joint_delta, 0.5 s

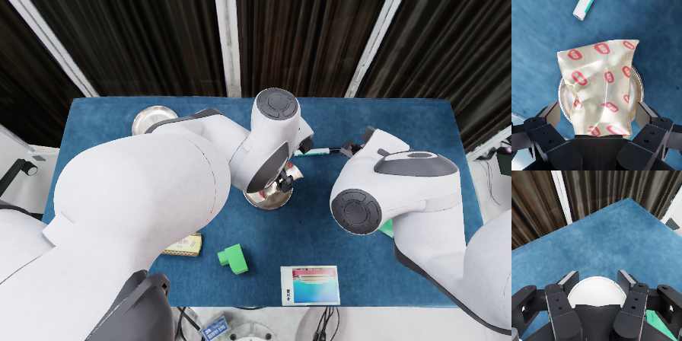R joints -16 -6 14 -150 -103 159 83, 498 -280 191, 59 -38 -71, -55 -84 0, 48. L joints -27 24 -4 -122 3 147 -25, 495 -52 84, 2 -1 -100, -81 -59 -1, 85. Camera 181 -11 876, 38 -1 -93, 1 -100 1

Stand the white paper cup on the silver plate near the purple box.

R551544543540569452477500 L544372512411478449496499
